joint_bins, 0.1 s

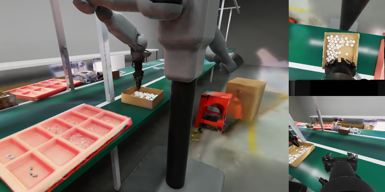R joints 84 -75 -86 116 4 -30 -78, 297 -453 160, 76 30 -58, 36 -93 -1, 89. L joints 144 81 -87 -109 -3 16 58, 300 -28 76, 0 0 -100, -16 99 1, 17. Camera -252 745 379, 51 -78 -36, -84 -55 -1

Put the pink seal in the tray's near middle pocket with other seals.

128 128 128 128 128 128 128 255 133 126 125 129 135 128 132 48
